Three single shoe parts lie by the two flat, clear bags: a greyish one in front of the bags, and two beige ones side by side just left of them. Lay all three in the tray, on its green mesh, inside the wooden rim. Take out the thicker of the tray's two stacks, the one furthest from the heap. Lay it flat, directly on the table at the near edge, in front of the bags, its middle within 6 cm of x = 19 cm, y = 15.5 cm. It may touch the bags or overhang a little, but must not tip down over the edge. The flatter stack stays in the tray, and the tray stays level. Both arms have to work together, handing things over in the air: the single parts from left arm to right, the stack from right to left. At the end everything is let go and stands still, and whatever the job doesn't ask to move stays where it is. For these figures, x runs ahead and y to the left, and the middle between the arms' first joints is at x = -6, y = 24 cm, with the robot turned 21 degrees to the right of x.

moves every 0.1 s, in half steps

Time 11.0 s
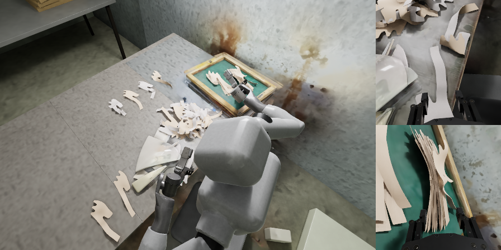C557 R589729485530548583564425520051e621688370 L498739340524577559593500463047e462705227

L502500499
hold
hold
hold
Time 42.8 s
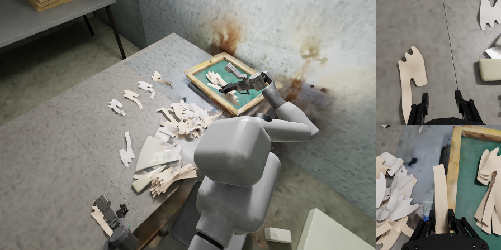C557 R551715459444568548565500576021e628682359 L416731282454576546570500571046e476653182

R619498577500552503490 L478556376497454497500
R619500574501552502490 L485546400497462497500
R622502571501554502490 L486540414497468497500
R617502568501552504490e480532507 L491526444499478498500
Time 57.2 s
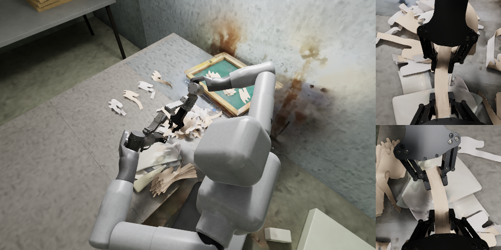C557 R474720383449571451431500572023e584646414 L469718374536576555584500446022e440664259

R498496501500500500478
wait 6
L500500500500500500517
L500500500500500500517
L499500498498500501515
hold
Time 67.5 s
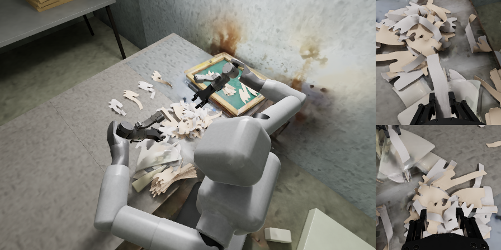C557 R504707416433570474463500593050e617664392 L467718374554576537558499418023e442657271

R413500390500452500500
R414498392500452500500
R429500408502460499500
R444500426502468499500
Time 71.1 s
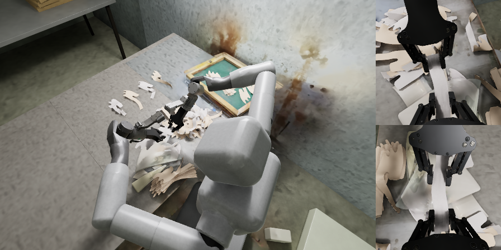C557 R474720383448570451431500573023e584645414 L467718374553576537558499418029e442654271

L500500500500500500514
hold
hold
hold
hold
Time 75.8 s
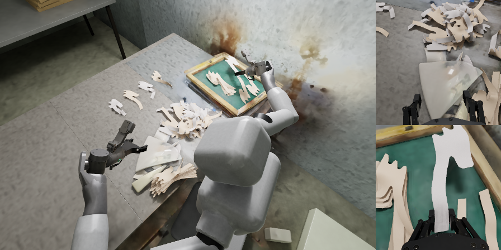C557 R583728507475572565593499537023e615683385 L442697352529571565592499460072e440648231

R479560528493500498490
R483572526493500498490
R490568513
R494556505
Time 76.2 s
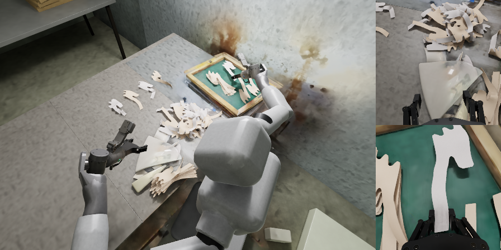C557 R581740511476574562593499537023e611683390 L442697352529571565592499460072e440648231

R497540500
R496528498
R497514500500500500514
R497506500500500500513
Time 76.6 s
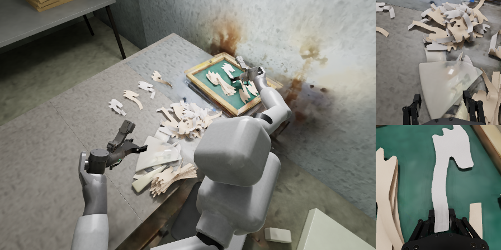C557 R581745511476575562593499538028e609684391 L442697352529571565592499460072e440648231

R499502498501500502511
hold
hold
hold
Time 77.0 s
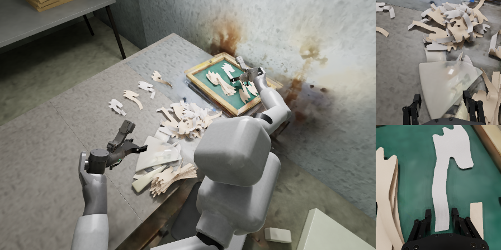C557 R581745511476574562593499537035e610684390 L442697352529571565592499460072e440648231

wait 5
R500490500
R500480500
R502454499
R503434497
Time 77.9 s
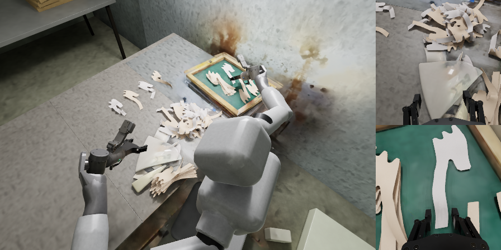C557 R581740510476575562593499537035e611683389 L442697352529571565592499460072e440648231

R504408489500500500538
R507396478500500500538
R509404477503500500526
R512424474502500499507
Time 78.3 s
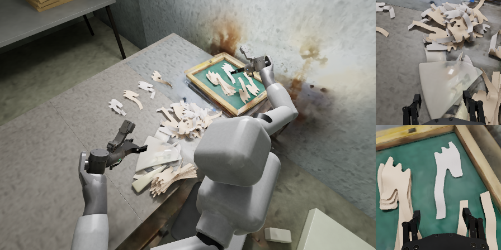C557 R582721506476574562593499537072e615680387 L442697352529571565592499460072e440648231

R510452481
R505468488
R502488493e512484495
R502496499e509486498
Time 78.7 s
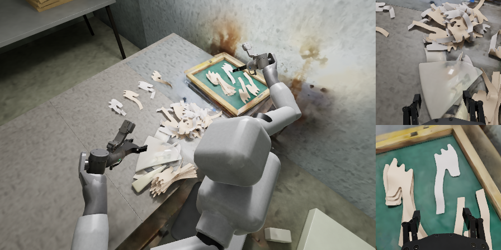C557 R583716504476574562593499537072e618679385 L442697352529571565592499460072e440648231

hold
hold
hold
hold
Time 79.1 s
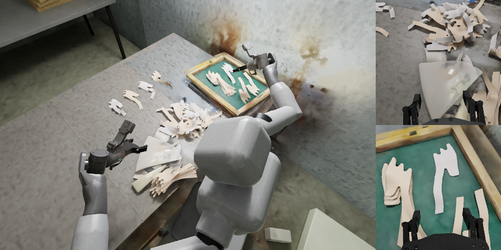C557 R584716504476575562593499537072e618678385 L442697352529571565592499460072e440648231

hold
hold
hold
hold
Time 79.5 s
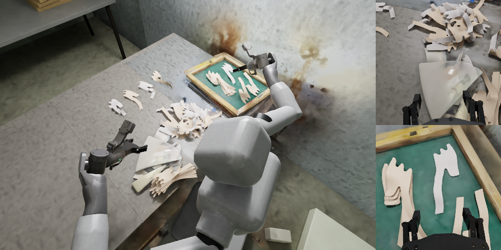C557 R584716504476575562593499537072e618678385 L442697352529571565592499460072e440648231

hold
hold
hold
hold
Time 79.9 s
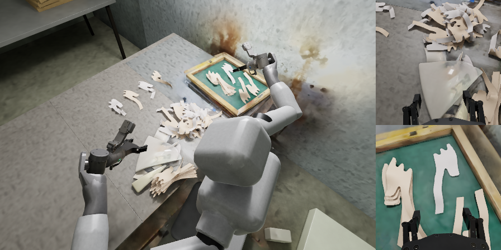C557 R583716504476575562593499537072e618678385 L442697352529571565592499460072e440648231

done
